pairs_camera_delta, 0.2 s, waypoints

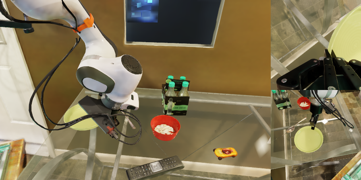R -141 136 733, -39 61 69, -70 -68 20, 3. Camera 543, 1 -86 -52

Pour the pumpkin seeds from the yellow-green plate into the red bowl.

position x=-18 y=+21 z=+17 rotation rx=+0.7 ry=-0.1 rz=+0.5 grip=-3
